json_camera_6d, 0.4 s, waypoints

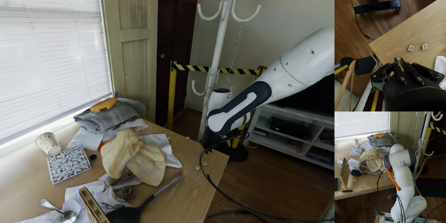R 216 206 851, -3 86 51, -89 22 -41, 17. Camera 642, 5 -85 -52
{"arm": {"position": [0.216, 0.206, 0.851], "rotation": [0.463, 0.468, -0.753, -0.886, 0.215, -0.411], "gripper": 0.017}}

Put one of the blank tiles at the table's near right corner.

{"arm": {"position": [0.228, 0.219, 0.848], "rotation": [0.476, 0.477, -0.739, -0.878, 0.213, -0.428], "gripper": 0.000}}
